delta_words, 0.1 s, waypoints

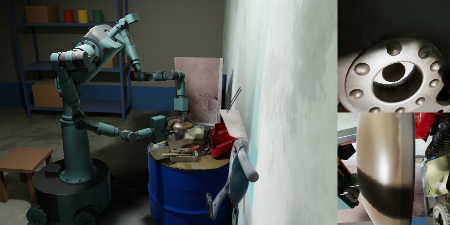R 25 699 1688, 81 0 58, 1 100 -1, 86. L 74 691 1727, 0 95 -30, 29 -28 -91, 56. Camera 910, 0 34 94, 100 0 0

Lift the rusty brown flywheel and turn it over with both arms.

R right 20 up 6 away 17 tipnear 1 cw 1 L right 0 tipaway 0 close 41
